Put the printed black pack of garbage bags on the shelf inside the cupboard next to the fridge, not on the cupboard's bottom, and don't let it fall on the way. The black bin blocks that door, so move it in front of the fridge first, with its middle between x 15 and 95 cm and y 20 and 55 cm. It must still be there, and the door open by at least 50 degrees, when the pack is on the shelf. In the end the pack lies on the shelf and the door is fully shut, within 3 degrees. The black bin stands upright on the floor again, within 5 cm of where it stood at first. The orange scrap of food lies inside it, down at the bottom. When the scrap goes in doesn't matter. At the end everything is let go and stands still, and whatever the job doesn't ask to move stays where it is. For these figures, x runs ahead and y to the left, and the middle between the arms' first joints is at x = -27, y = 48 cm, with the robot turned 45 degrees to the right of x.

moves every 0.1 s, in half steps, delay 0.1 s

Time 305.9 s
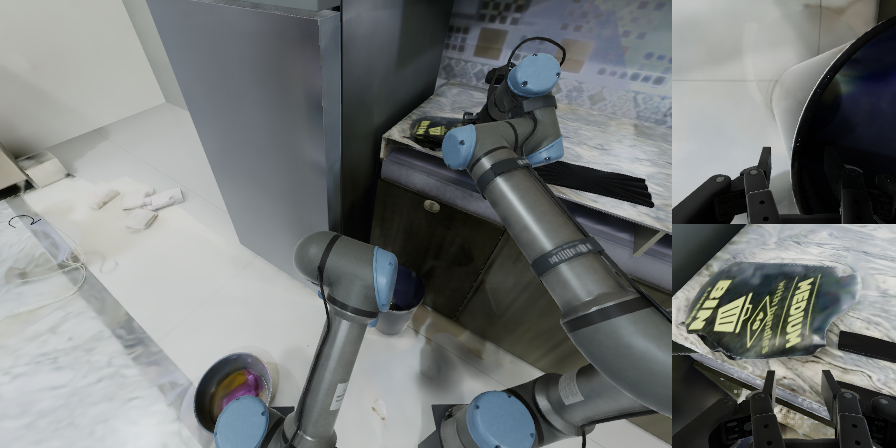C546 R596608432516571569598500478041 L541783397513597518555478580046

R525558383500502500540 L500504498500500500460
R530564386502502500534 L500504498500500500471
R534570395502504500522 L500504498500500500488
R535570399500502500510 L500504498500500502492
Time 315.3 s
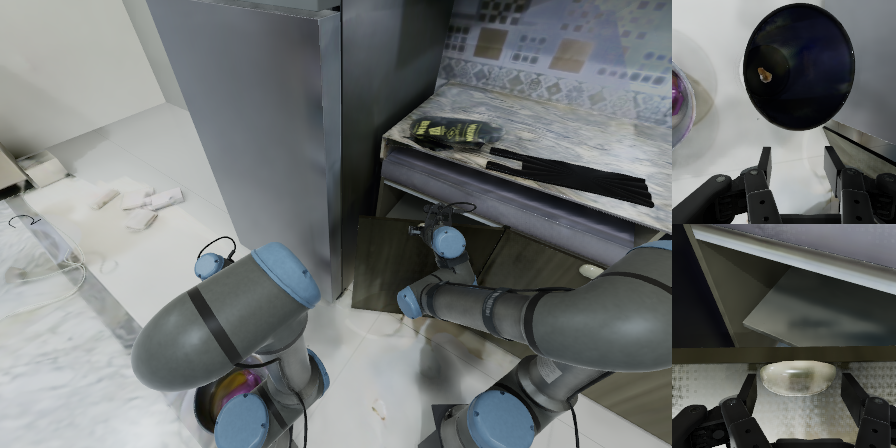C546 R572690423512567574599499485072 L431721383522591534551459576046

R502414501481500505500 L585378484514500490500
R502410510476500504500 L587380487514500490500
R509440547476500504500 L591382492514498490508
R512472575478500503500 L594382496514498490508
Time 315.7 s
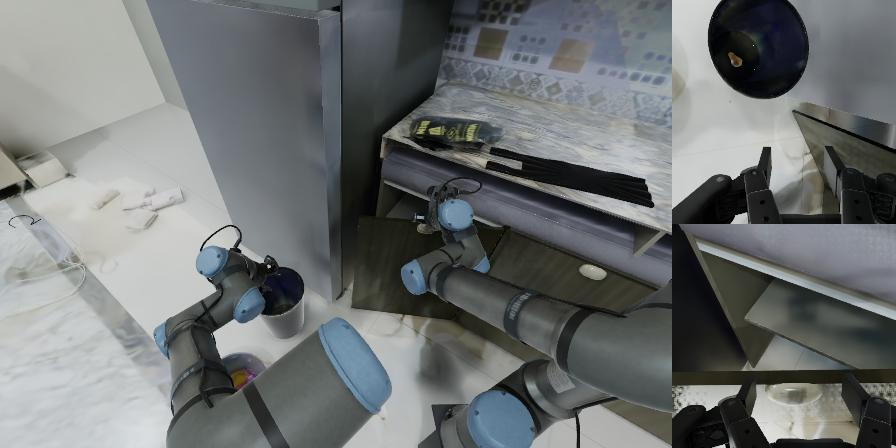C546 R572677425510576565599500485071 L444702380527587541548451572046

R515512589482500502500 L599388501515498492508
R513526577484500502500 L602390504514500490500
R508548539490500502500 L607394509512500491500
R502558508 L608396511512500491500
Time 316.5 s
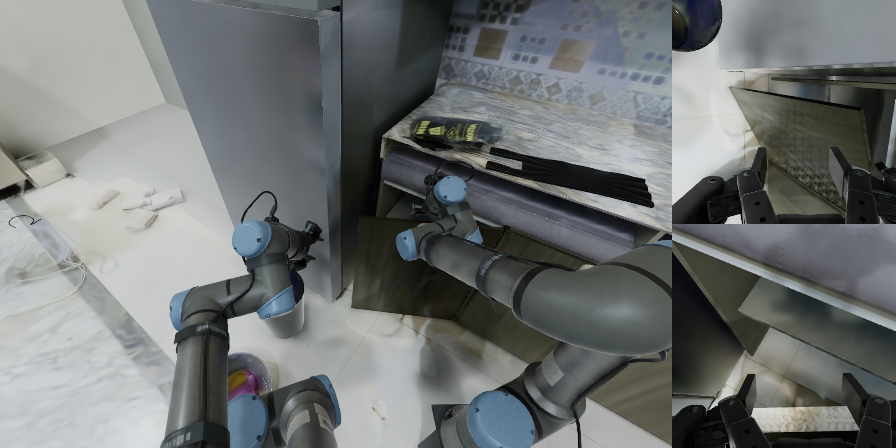C546 R574687436509582556599500484071 L484663384535575556541434563054

R493498473500490500500 L615410524510500491500
R490496467500486500500 L615410524510500491500
R489496453502480500500 L616410521511498493500
R486498442502474500500 L616408521511498493500
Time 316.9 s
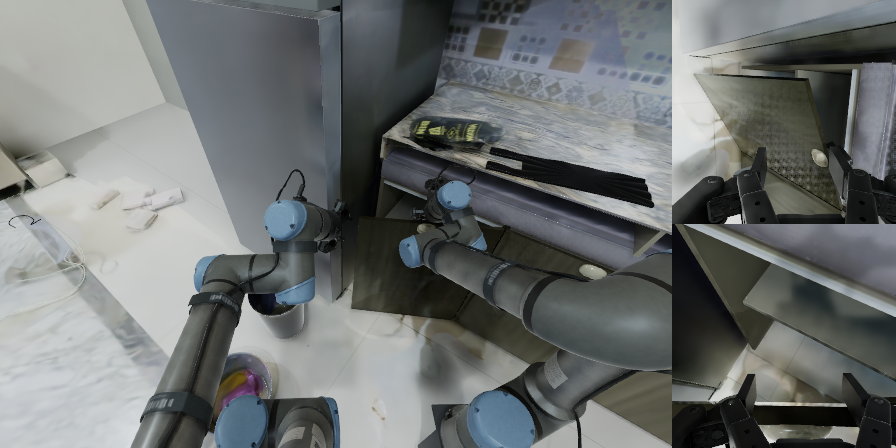C546 R573687430505582557600500492071 L505646388538570561537428559054

R488498425500466500500 L616410521513498493500
R488496418500462500500 L617410523513500493500
R497496410500460500500 L616412529511500493500
R501496411500462502500 L616412536511500493500
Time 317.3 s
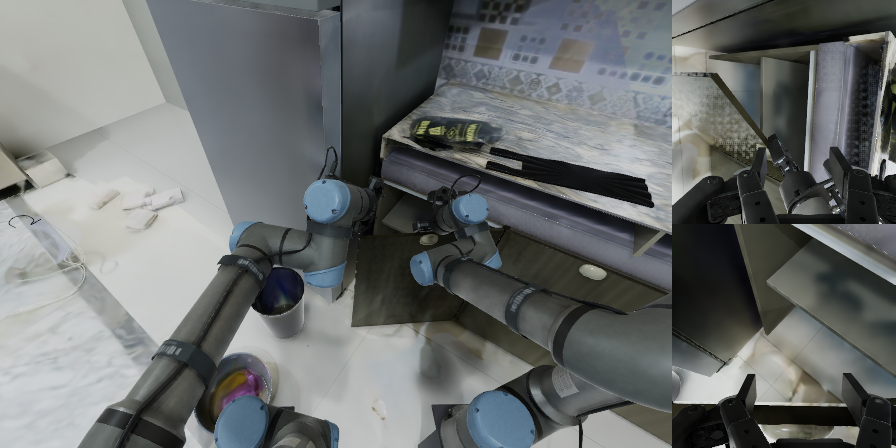C546 R571687415492582556599499515071 L527629392541563566534422553054

R509498411500462502500 L612420553510498491500
R514498412500462500500 L611430568510498491500
R520500413500460498500 L602442590509498494500
R523498416500462500500 L595452602507500496500
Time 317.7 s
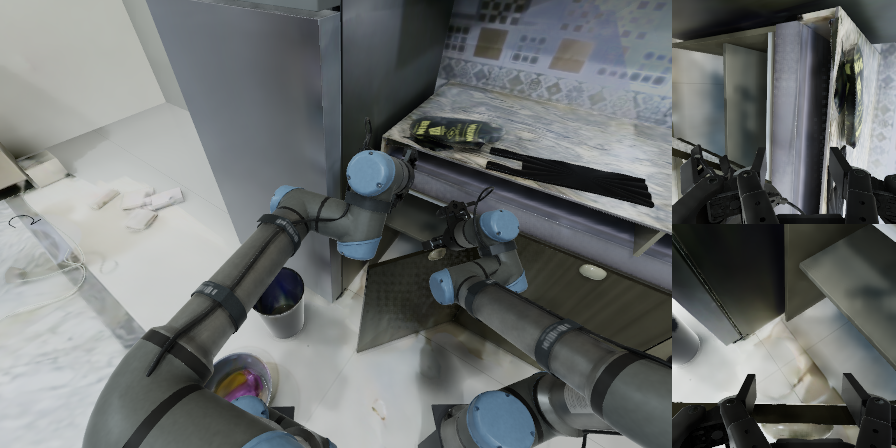C546 R573687399478582552592500539071 L547615404543556571529417548054

R529500417500462500500 L584464615507500496500
R534498420500462500500 L579472621505500495500
R535500426500464500500 L566480611505498497500
R537498433500466500500 L559484597503500497500
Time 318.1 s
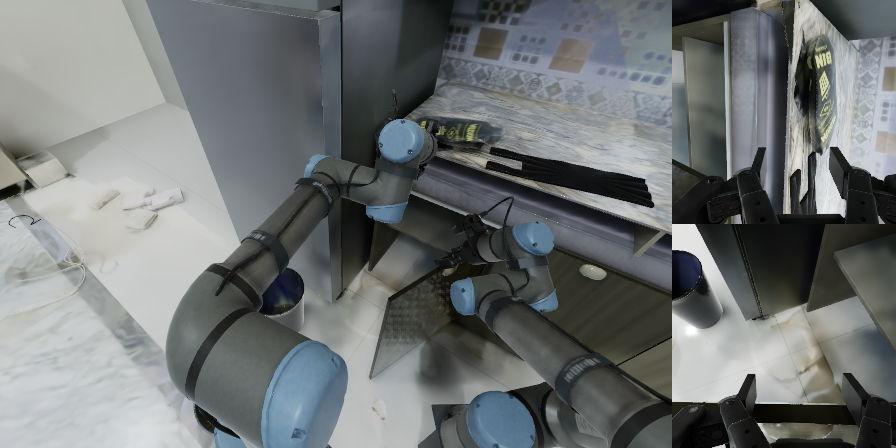C546 R579687383464582545578500562071 L562608427544551573527414544054

R534500444500472500500 L541490568
R534498453500476500500 L531494552501500498500
R526498465502480501500 L515500527
R523496470502484500500 L507504513
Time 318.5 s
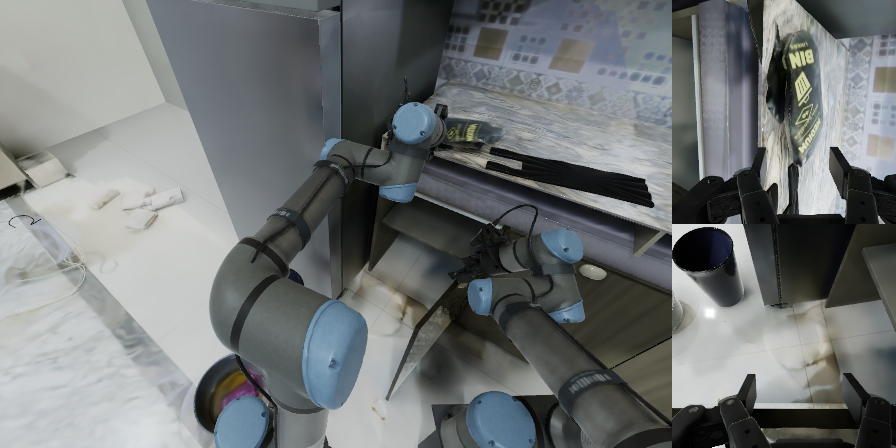C546 R585687375458582539569500573071 L567607436545550574526413543054

R518496479500488500500
R515496484500490500500
R508498492
R503500495
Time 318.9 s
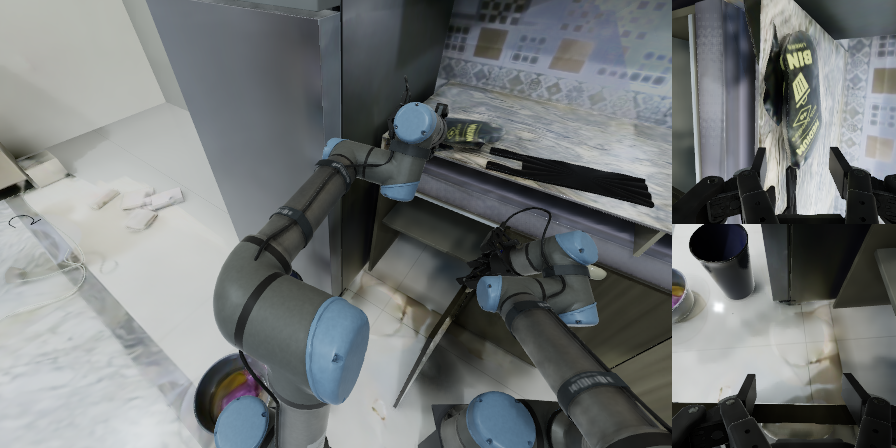C546 R587687372456582536563500577071 L567607435545550574526413543054

hold
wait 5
R493476506 L487512514506494499500
R486452512 L474524529514486497500
R502440500503500503500 L455544550525474494500
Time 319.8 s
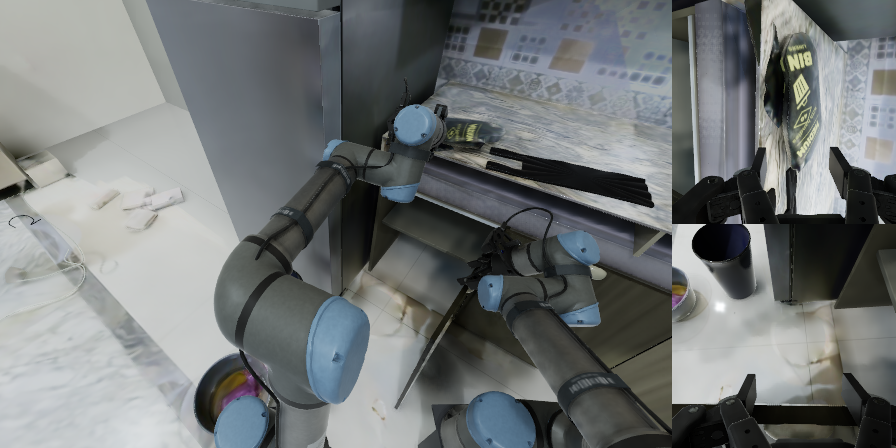C546 R586684373456582536563500577071 L566609438543547577523412541054

R524448482506500507500 L443554563531468492500
R554470458509500510500 L435562571535464490500
R567484447511500512500 L434562574535464490500
R569514444514500515500 L430566575535462490500
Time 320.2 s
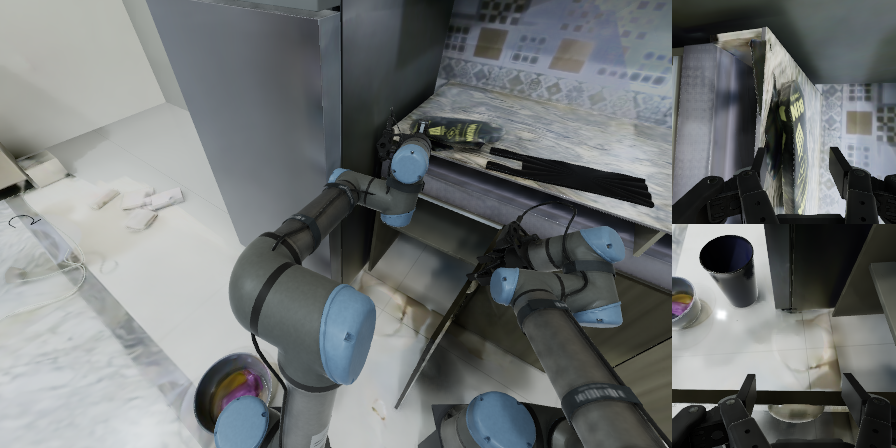C546 R595677365450577541564500577071 L553621452524524594509403522054

R558530451514500517500 L432566574535462491500
R529556476514500517500 L436564573533464492500
R509570496514500515500 L438558575531466492500
R493568506511500512500 L458536574519478493500
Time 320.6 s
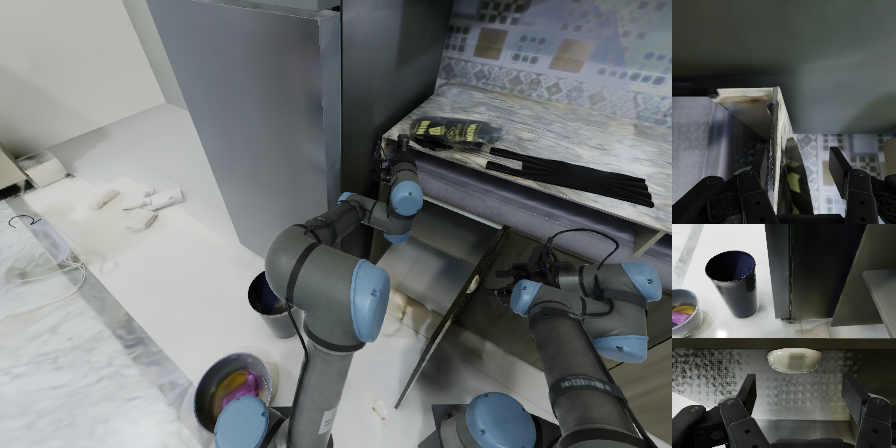C546 R600686361444568547564500577071 L543631463505505600502400505054

R495552505506500509500 L477518576510488498500
R497526503 L494502561
R500512502 L497502548
L497500532
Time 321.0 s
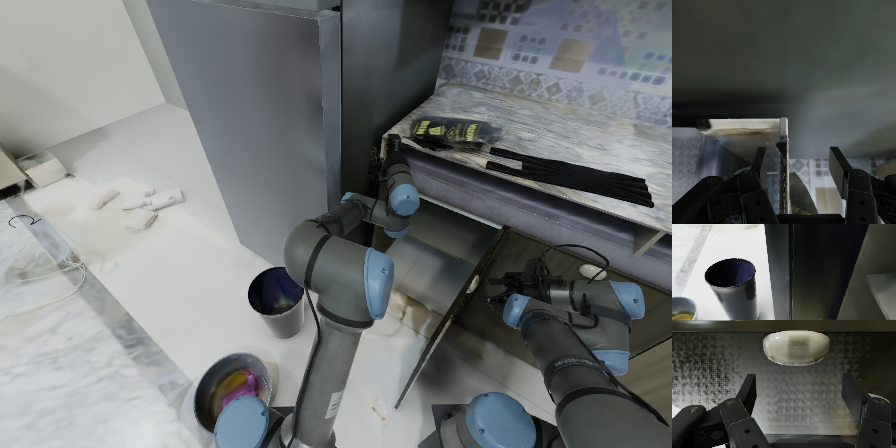C546 R600692361441565548564500577071 L541633475500500600500400500054

L496500528
L498500517500500500460
L498498509500500500460
L499498502500500500460
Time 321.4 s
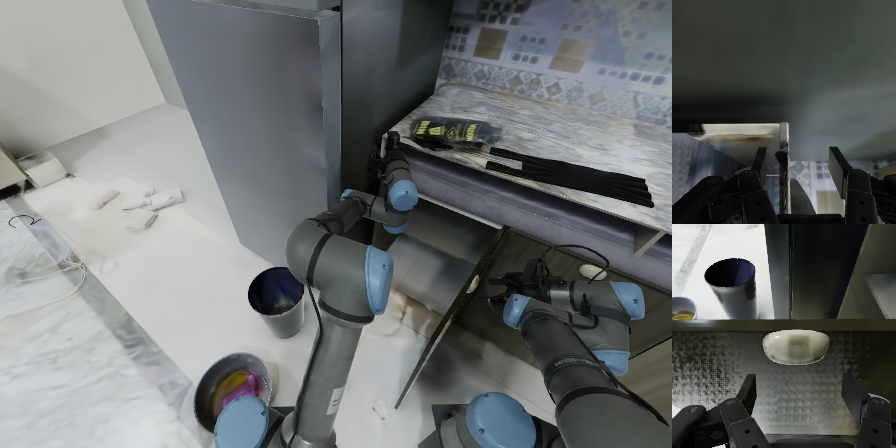C546 R600692361441565548564500577071 L540633478500500600500400500036

L499498502500500500464
L498498500500500500480
L498498500500500500486
L498498500500500500493
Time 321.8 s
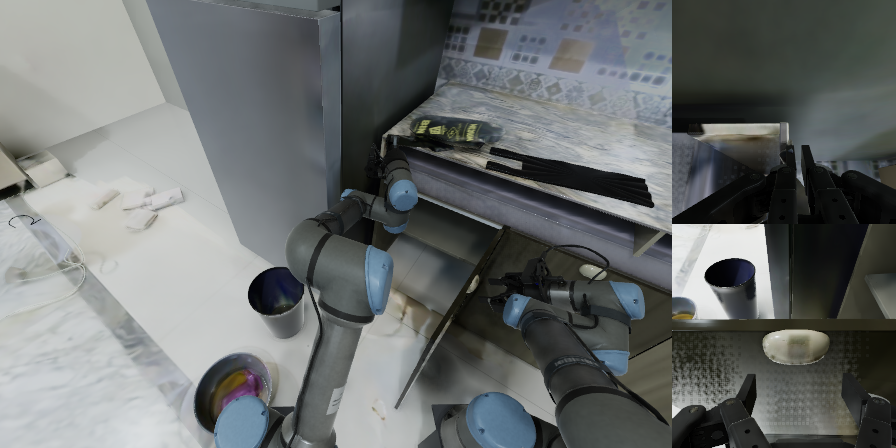C546 R600692361441565548564500577071 L540634478500501600500400501007

L498498500500500500493
L500478500500500500493
L500456500
L500444500
L500448498
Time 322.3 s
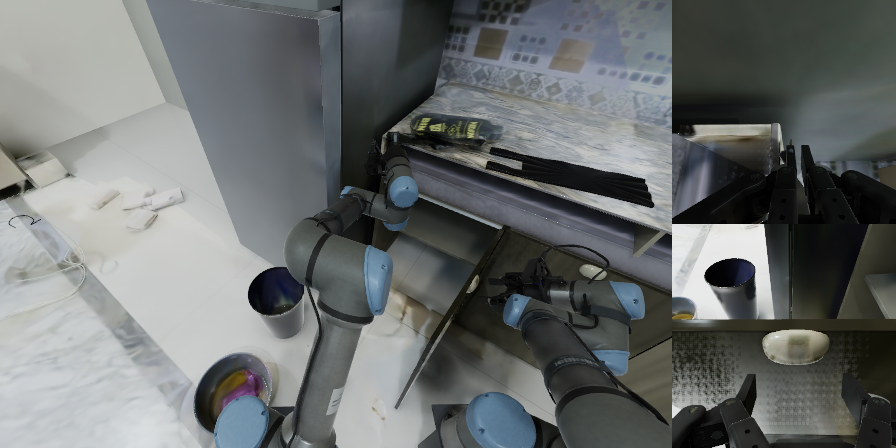C546 R600692361441565548564500577071 L540628478500501600500400501007

L500470498
L500484498
L500494498
L500494498
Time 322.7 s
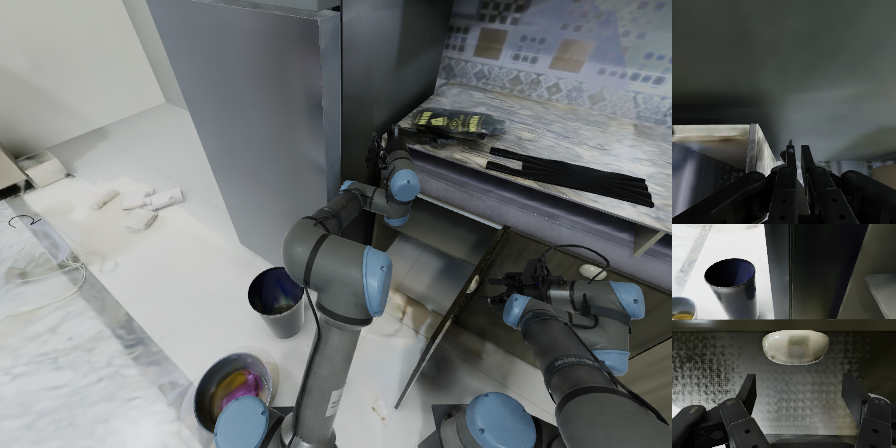C546 R600692361441565548564500577071 L540625478500501600500400501007

L500494498
L500496498
hold
hold
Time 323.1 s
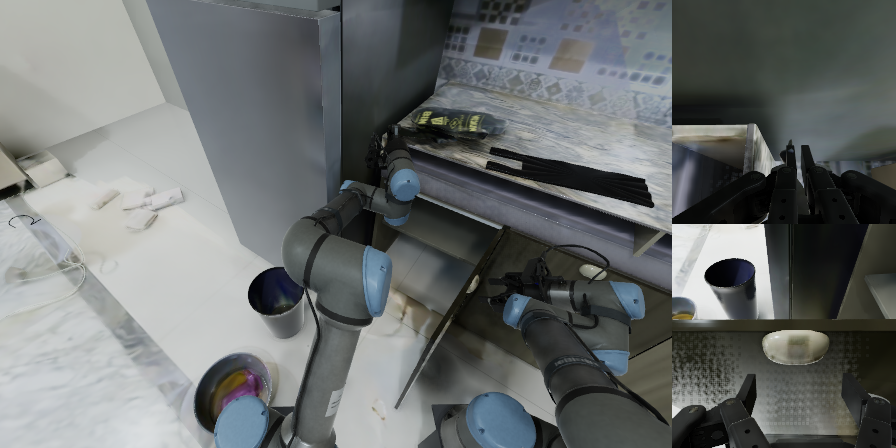C546 R600692361441565548564500577071 L540625478500501600500400501007

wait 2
L486498477
L470496452
L446492414
L431490395499500502493
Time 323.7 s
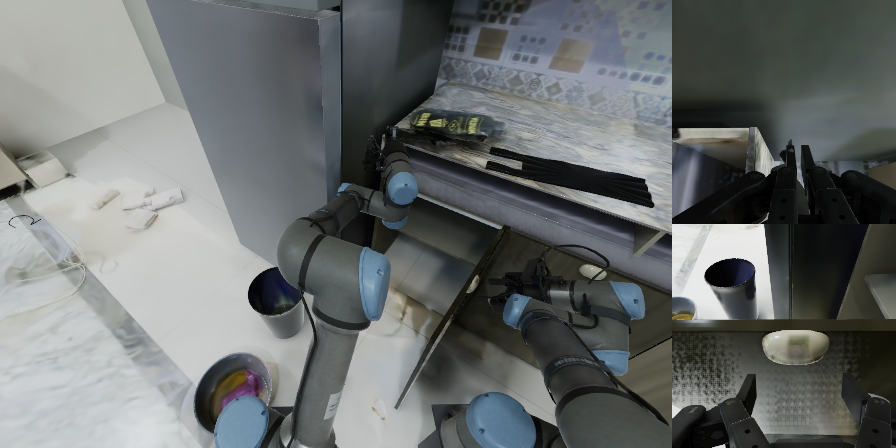C546 R600692361441565548564500577071 L536624470500501600500400501007

L423488379
L423488377497500503493
L423490377
L423488377496500501493
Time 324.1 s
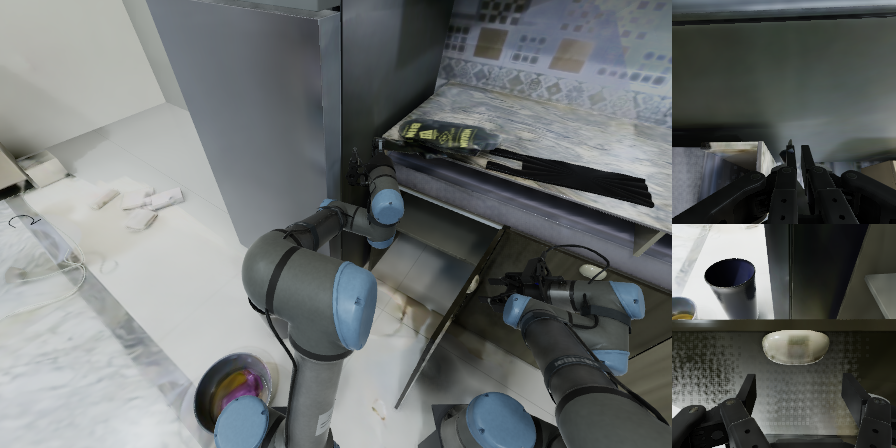C546 R600692361441565548564500577071 L521622447500502600502400502007

L423488379
L423488377497500503493
L421490377
L423492377
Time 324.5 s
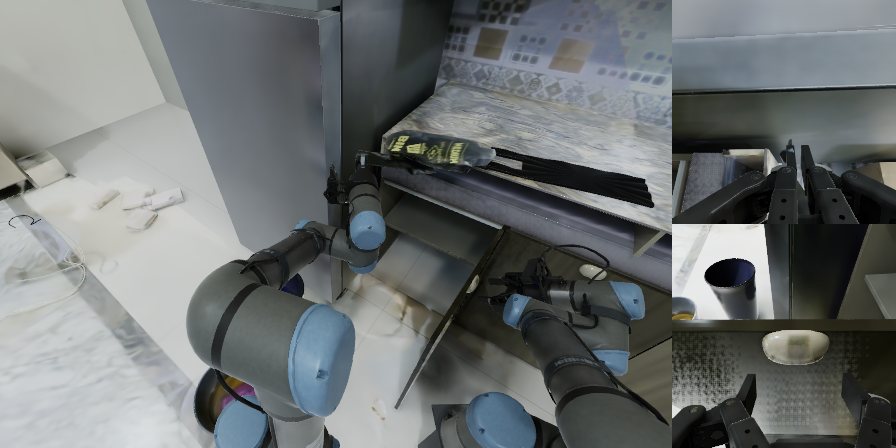C546 R600692361441565548564500577071 L507619424500504600503400504007

L431520385493500504493
L441546391488500509493
L471596433481500513493
L497628470479500515493
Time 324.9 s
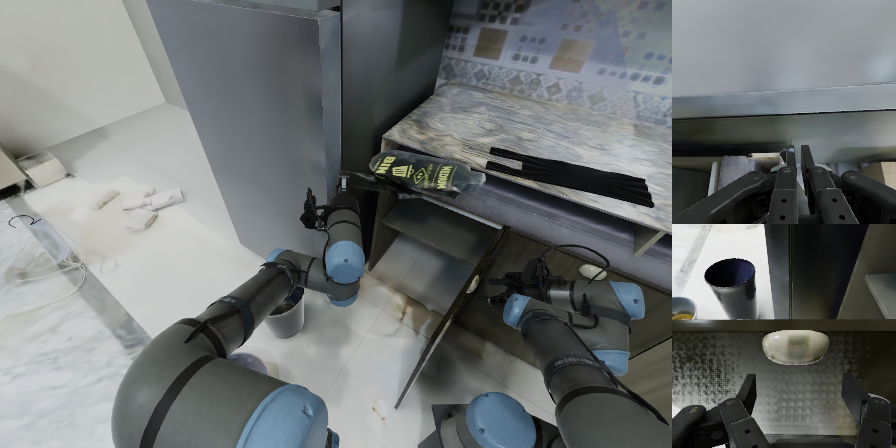C546 R600692361441565548564500577071 L496626405499510600507401510007

L515652501481500515493
L515652503484500512493
L511652503489500507493
L507652502495500503493
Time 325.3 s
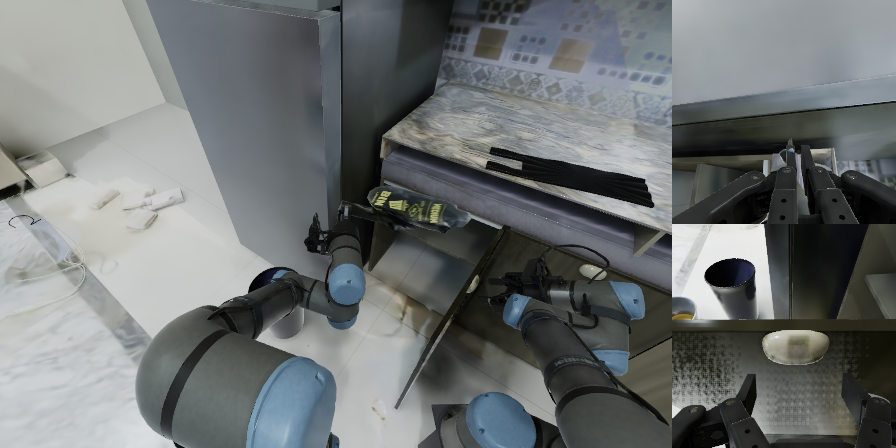C546 R600692361441565548564500577071 L498653405498520598515403520007

L502652501
L502652500
L502652500
L502652501500500498493
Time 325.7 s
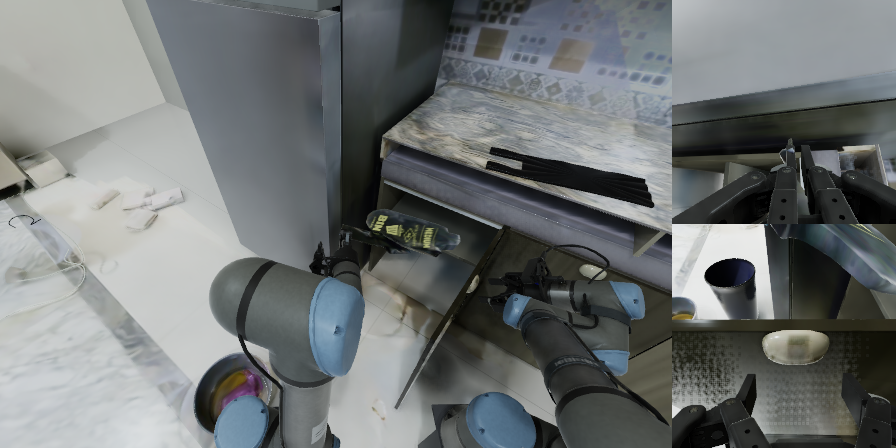C546 R600692361441565548564500577071 L499680405498520598515403520007

L509650510501500498493
L515648519503500497493
L530640540505502495493
L542632554507502494493
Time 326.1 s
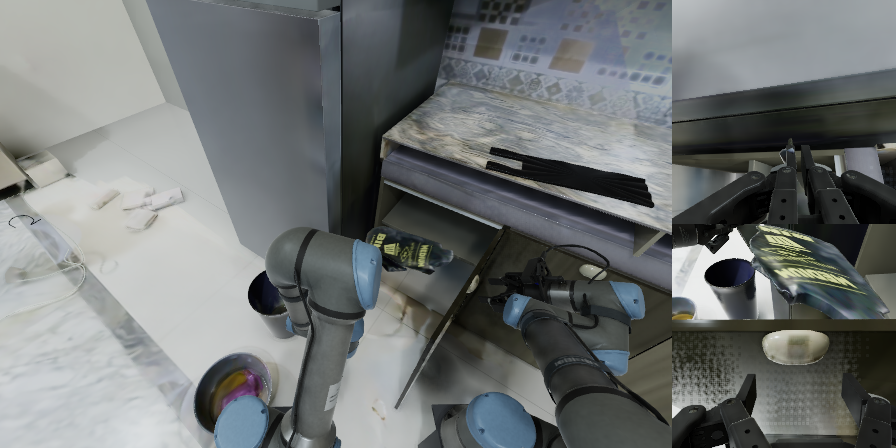C546 R600692361441565548564500577071 L502709410499517599513402517007

L557612575510500491493
L566598585512500491493
L573582597512500489493
L576576601512500491493
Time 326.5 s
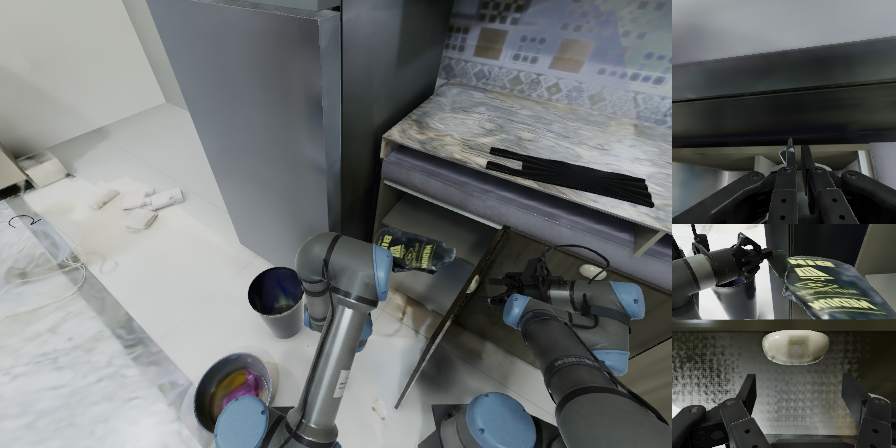C546 R600692361441565548564500577071 L512724424500510600507401510007

L581564604510500491493
L581560606509500494493
L584548609507500494493
L585544611505500497493
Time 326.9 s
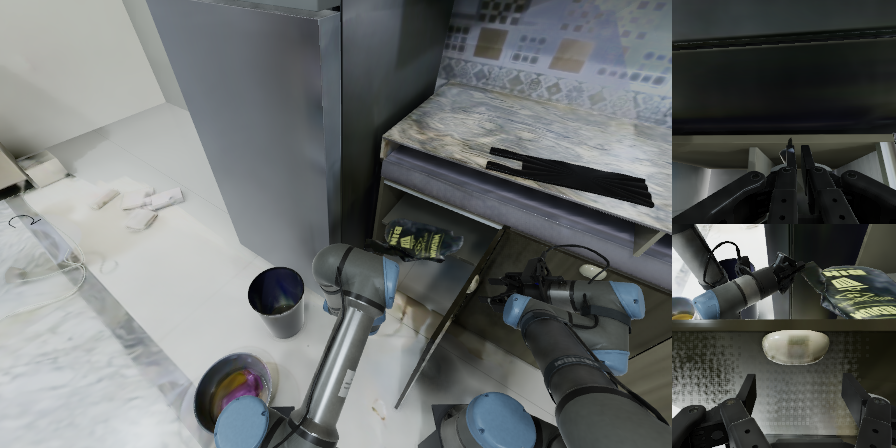C546 R600692361441565548564500577071 L527734444499503600503400503007

L587536613
L585534613501500498493
L585530613
L585530613
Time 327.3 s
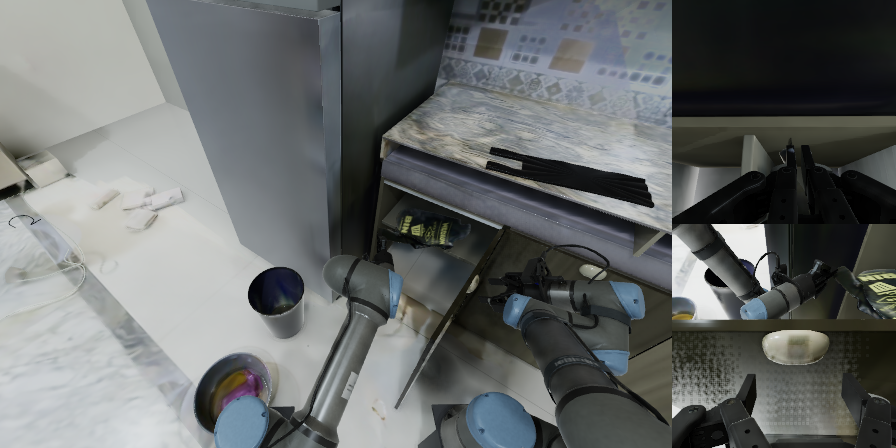C546 R600692361441565548564500577071 L545739468499501600501400501007

L578532602500500500493
L571534590
L547544559
L529552536500502500493
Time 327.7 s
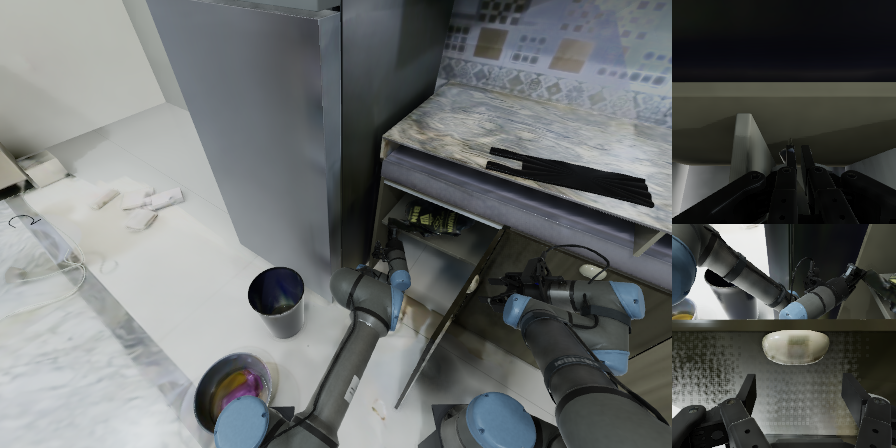C546 R600692361441565548564500577071 L556743483499500600500400500007

L512556516
L509548510
L501534504
L500522500
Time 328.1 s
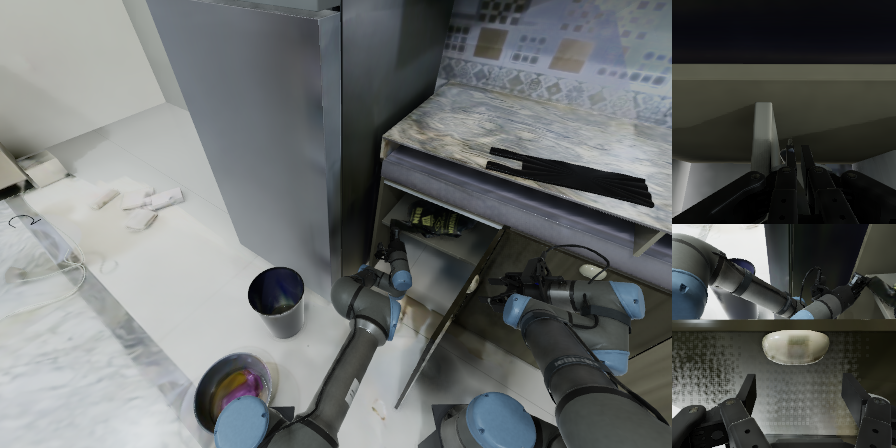C546 R600692361441565548564500577071 L558750485500499600500400499007

L500512498
L500512498
L498512499
L498512499
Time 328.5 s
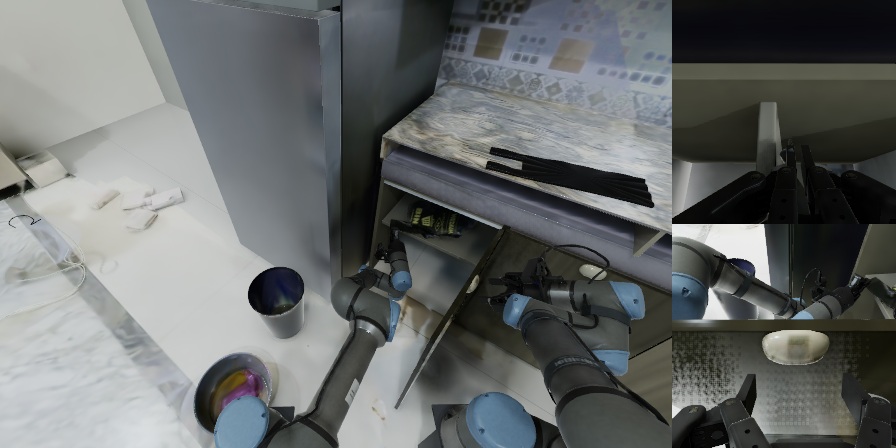C546 R600692361441565548564500577071 L558751485500499600500400499007

L500508500
L500506500
hold
hold
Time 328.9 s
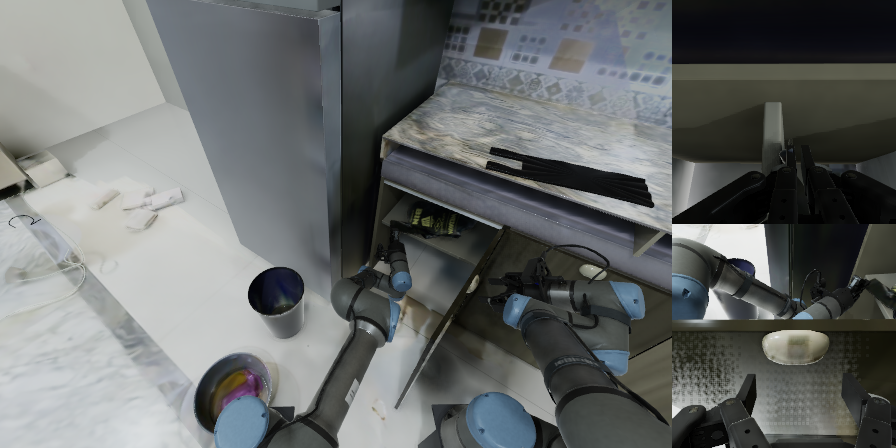C546 R600692361441565548564500577071 L558752485500500600500400500007

hold
hold
L500500500500500500539
L498500500500500500539
L500500500500500500539
